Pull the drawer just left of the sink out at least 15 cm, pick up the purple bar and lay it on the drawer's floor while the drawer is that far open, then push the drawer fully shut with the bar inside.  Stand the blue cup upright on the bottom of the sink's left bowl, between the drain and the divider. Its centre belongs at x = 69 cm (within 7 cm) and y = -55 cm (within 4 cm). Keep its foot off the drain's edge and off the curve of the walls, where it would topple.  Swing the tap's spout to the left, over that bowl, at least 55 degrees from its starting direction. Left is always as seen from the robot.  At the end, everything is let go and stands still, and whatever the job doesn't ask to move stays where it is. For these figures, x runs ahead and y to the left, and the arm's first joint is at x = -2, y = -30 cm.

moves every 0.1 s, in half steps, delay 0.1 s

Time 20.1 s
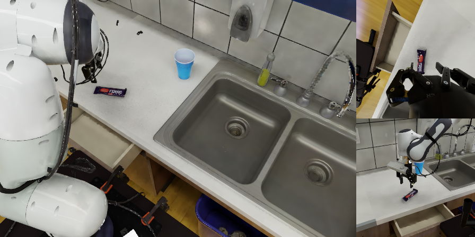C556 R419702439500600500510500599075e440570342

hold
hold
hold
hold
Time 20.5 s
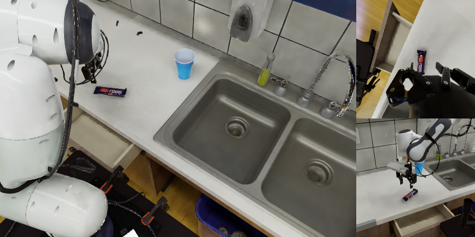C556 R419702439500600500510500600075e440571343

hold
R503520499500502500500
R504542500
R504564500500504500500
R504580497500506500500
R504588497
R503588499500506496500
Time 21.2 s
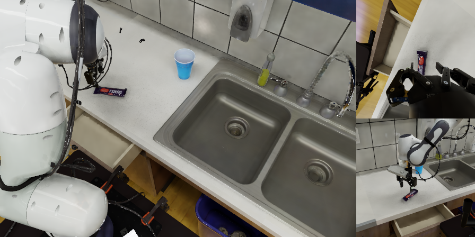C556 R419710439498600500511501599075e441574346

R502578501500504496500
R501566503
R500548504
R502534505
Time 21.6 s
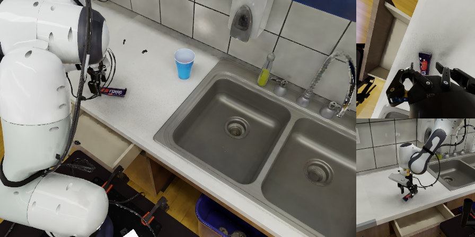C556 R419722438498600499511501599075e441579352

R503524506
R502520505
R502514505
R503508504
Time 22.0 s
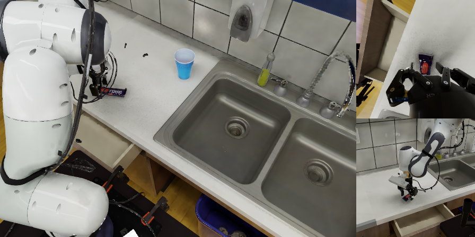C556 R419726438498600499512501599075e441582354

R503504504502504497460
R503500502502504497460
R502500501502502497460
R502500501502502497460
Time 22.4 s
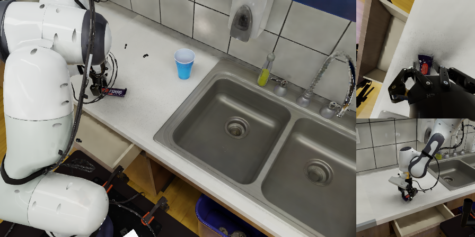C556 R419727439498600499512501599058e441583355

R500500500502502497460
R501500498501502498460
R501500498501502498460
R501500498500500500460
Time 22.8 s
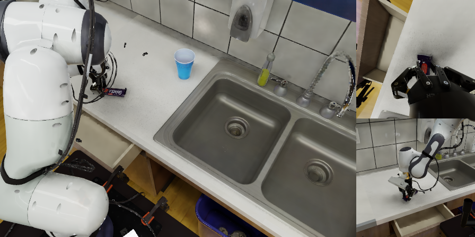C556 R419727439499600500513500599042e441583355

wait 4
R501472498
R501442498
R502412497
R501386494
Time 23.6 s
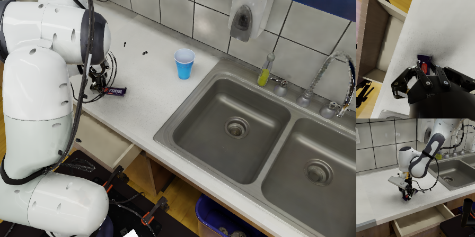C556 R419725440500600501513499599042e440582354

R499402486
R497430477495500502490
R498460471494500503490
R496482470493500505490
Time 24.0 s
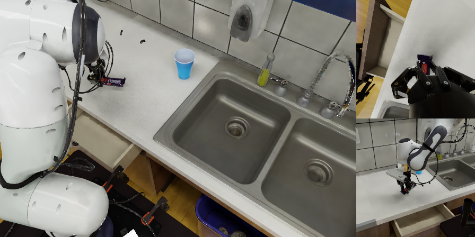C556 R420714442501600503513497599042e440577349

R495488472493500505490
R495486476493498505490
R496484482494498503490
R500484488
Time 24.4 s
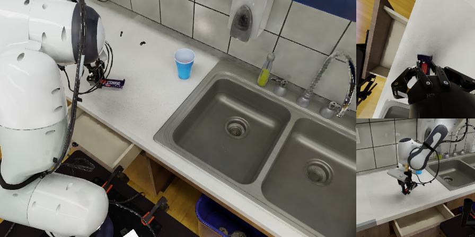C556 R419714440500600501513499599042e440576348

R498488495
R499494497
hold
R500504500
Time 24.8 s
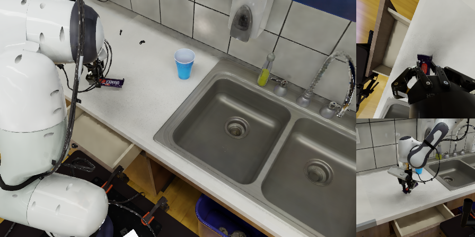C556 R419711439499600500513501599042e440574347

R501506503
R501504503
R500504504
R500504504
R500504504
R500504504
R500504504
R500504504
R500504504
R500504504
R500504504
R500504504
R502502505
R502502505
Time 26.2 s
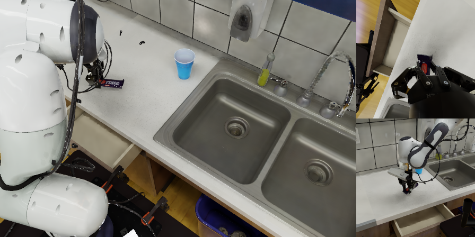C556 R419712438499600499513501599042e440574347

R502500505
R500500504
hold
hold
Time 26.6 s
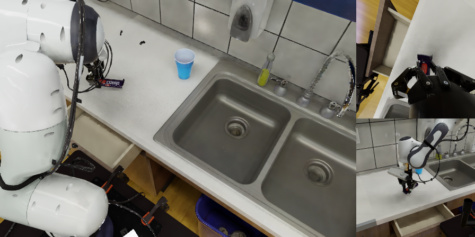C556 R419712439499600499513501599042e440575347

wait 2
R489492487500490504490
R476482473498480508490
R462472454494468515490
R452464434492460518490
R452460418491454520490
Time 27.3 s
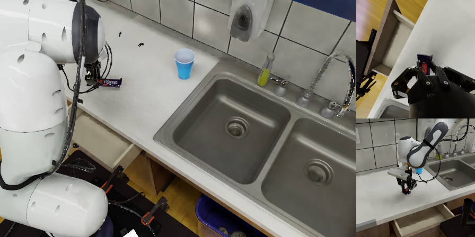C556 R415711437495600498502502600042e441574347

R454460406489452519490
R454464401489452516490
R455470400489450516490
R454478399489450516490
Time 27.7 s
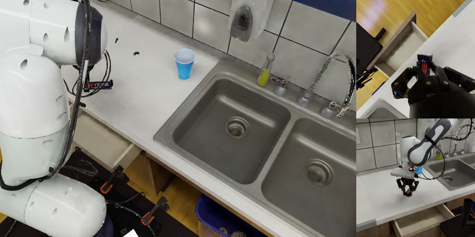C556 R407708429485599492478504597042e443572343

R454482399488450518490
R455486400488452518490
R457486400488452518490
R456486402490452517490
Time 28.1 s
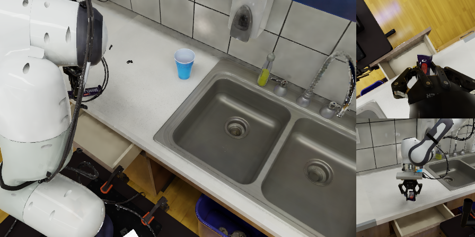C556 R398708417478596483454505589042e444570341

R456486402490450517490
R455490404490450517490
R457496405489450516490
R461514414489456516490
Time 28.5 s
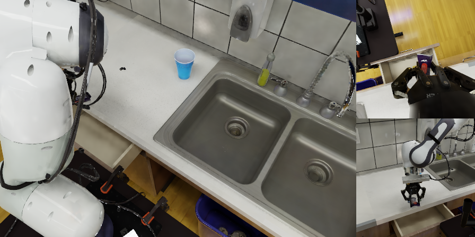C556 R390708406474593473433503574042e444570341

R465534423488462518490
R476556441487472516490
R483574456488482514490
R491586475491490509490
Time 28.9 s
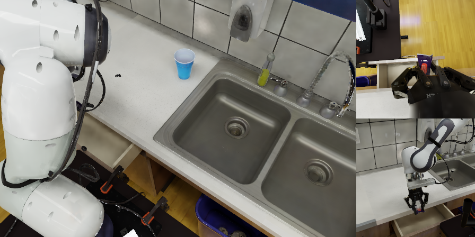C556 R384713396473589464420500561042e445572344

R499594490493494505490
R503588506496496503490
R507578516
R514564528
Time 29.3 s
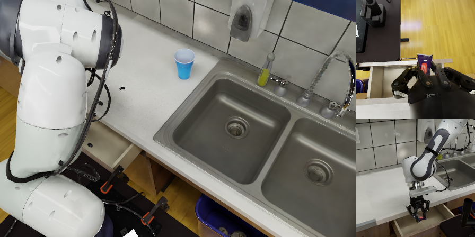C556 R384725393470586459419499559042e448580352

R518554533502496497490
R522548538509496491490
R524544539517496486490
R523544536524496481490
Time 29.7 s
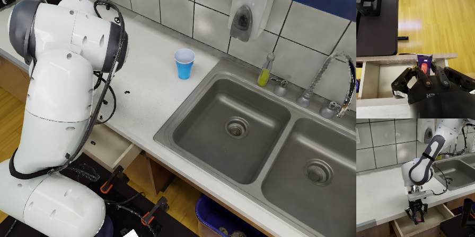C556 R387733398470587461419499559042e448587357

R523542533528496474490
R521544528535498469490
R519544520539500467490
R517542510542500466490
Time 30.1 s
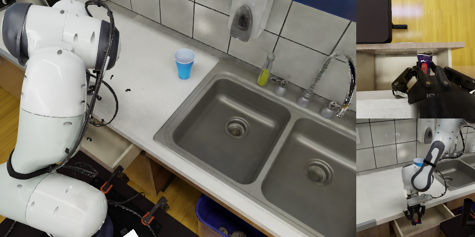C556 R390742404479594474418498558042e442589359

R517538503543500464490
R515540497537500470490
R510544494530500475490
R507548492519502486490
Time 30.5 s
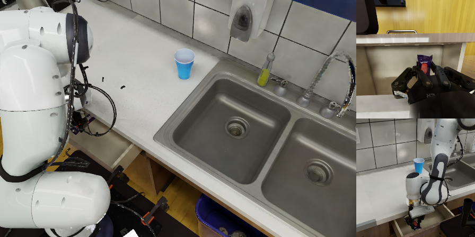C556 R391751407495600493418500557042e427590360

R506552494511502492490
R506554494505502496490
R507542499
R503536504
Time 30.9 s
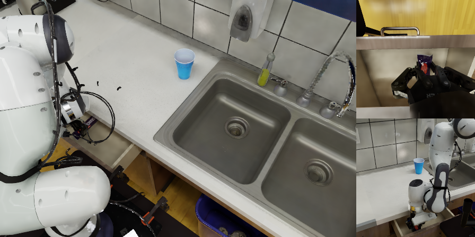C556 R392758405500600499418500557042e418594361

R498530503
R496528503
R496526500
R497524498
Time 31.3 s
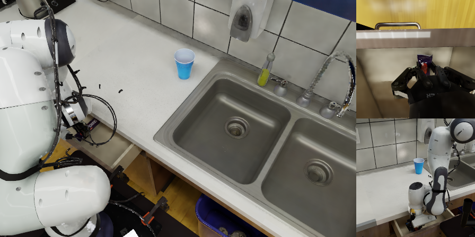C556 R393763406500600499418501557042e417598363

R497522498
R497522498
R497518498
R497512498
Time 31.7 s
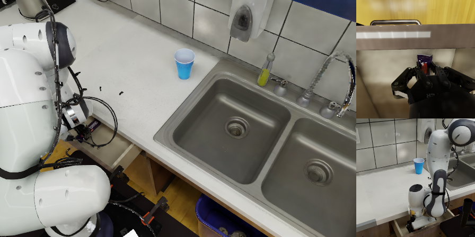C556 R393766406500600499418501557042e416601364

R497506498
R497502498
R497500498
R497498498
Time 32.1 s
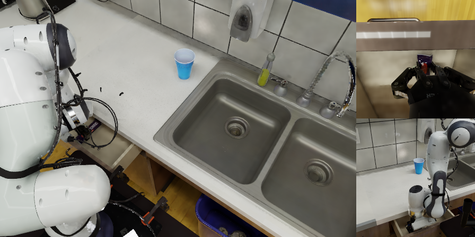C556 R393768406500600499418501557042e415602365

R497500496
hold
hold
hold
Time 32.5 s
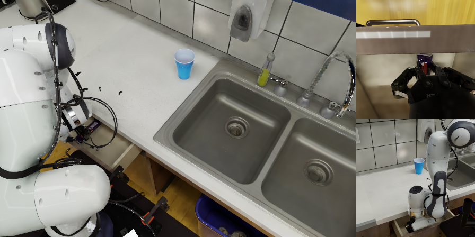C556 R392768406500600499418500558042e415602365

hold
R501498498500500500524
R501498498500500500524
R501498498500500500524
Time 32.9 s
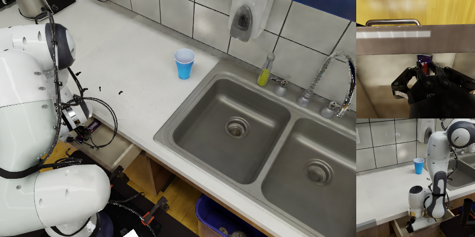C556 R392768406500600500418500558045e415602365

R501498498500500500517
R501498498500500500508
hold
hold
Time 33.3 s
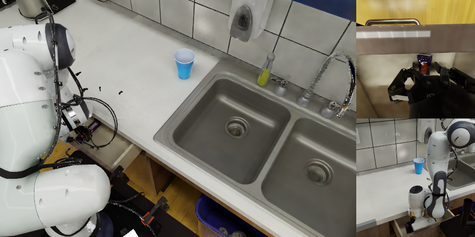C556 R392768406500600500418500558066e415601364

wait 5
R500460500
R500422500
R501378498
R501342494
R503322486
R508362482494500499500
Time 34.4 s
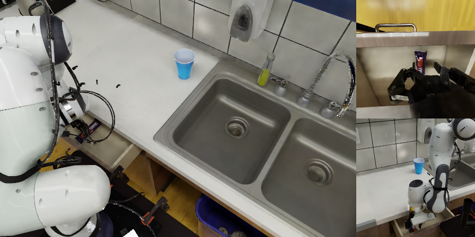C556 R391755408499600502418498558066e417592360

R509362475492498498500
R487386461484498487460
R462396449478500478460
R437420440475500470460
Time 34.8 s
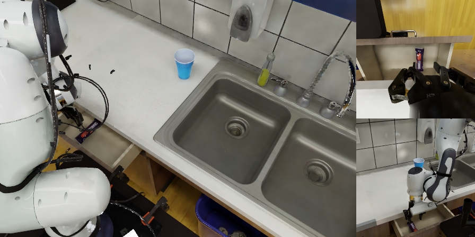C556 R391737406503600500418503557058e421578350

R420444435476500466460
R417472435481498464460
R420496437486498463466
R430516440492496461476
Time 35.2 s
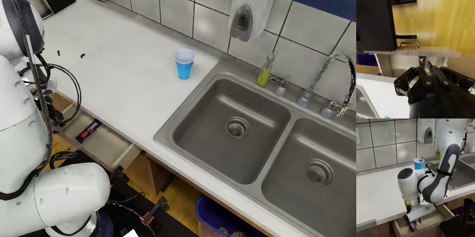C556 R380728396520598491419522555019e413574343

R440534448497492457486
R452556459501490457495
R458572468504488456500
R471590486507488458500
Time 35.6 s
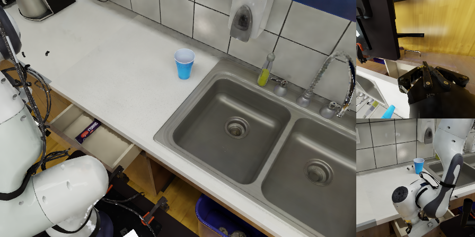C556 R371731386539592492423537551000e401578341

R480600498508488461500
R490606513509490464500
R498608520509490468500
R502606526509490468500
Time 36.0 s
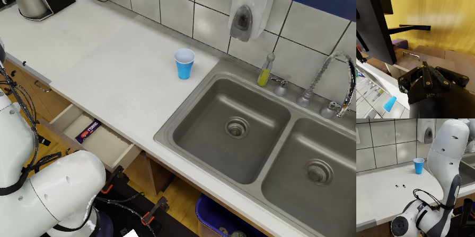C556 R369744383555583500427548549000e388590343

R504604530508490470500
R505580532506492476500
R507560533505494482500
R508534534502496488500
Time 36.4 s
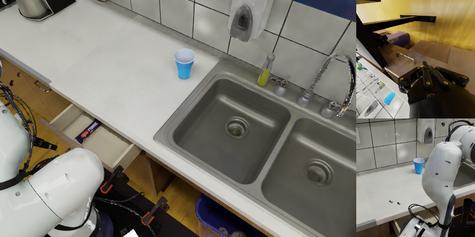C556 R371757385565576507431554548000e379604345

R513516535500498491500
R513506535498500495500
R515504531
R520504534497498494500
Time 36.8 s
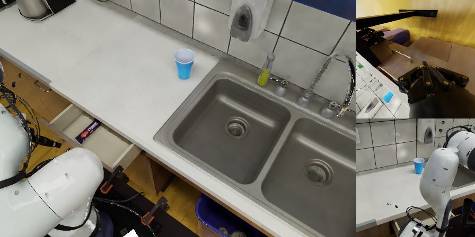C556 R373760390567574510432555549000e378608345

R525506537498494492500
R540506559505488487500
R555506579511484481500
R565506593517480477500
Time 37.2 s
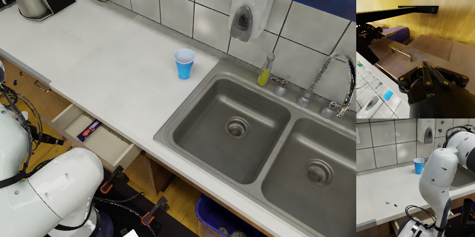C556 R375759394568572513432555548000e378609346

R568504600520480477500
R566504599523480476500
R563504597522480478500
R559506595521480479500
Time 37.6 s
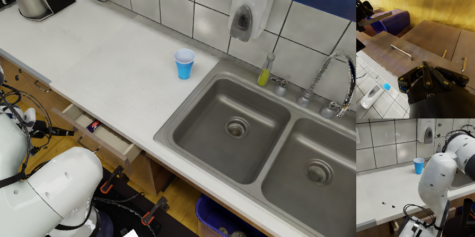C556 R385759407573563527433557547000e376612346

R555508590518482480500
R541508571512488486500
R534510562508492490500
R528510557503496495500
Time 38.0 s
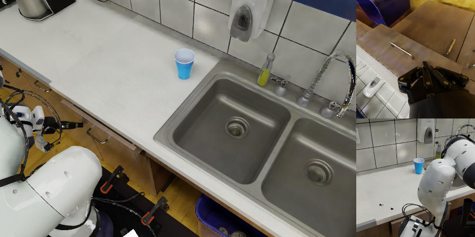C556 R392758417575555537434558547000e374617345

R520510546
R520510543
R519512540
R517514535
